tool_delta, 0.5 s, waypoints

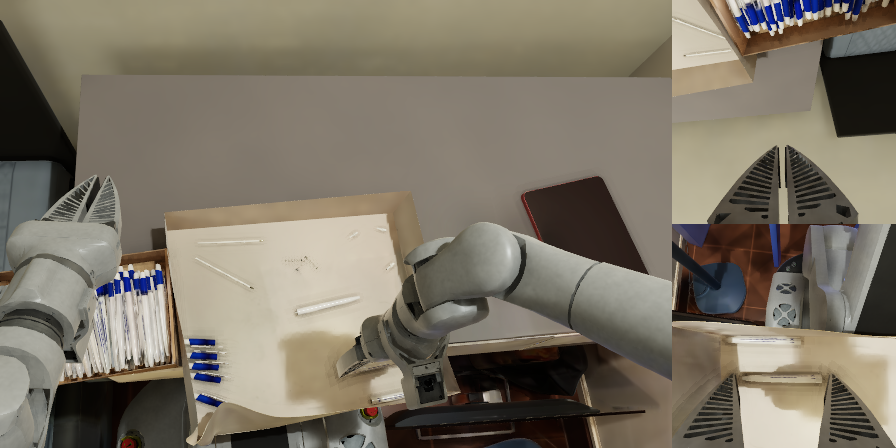R 203 864 118, 2 100 -9, -98 0 -21, 116. L -190 660 293, 0 54 84, -100 0 0, 8. Camera 881, 14 92 37, 99 -15 0

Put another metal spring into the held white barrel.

R502501476500500501461 L500499500500500500499
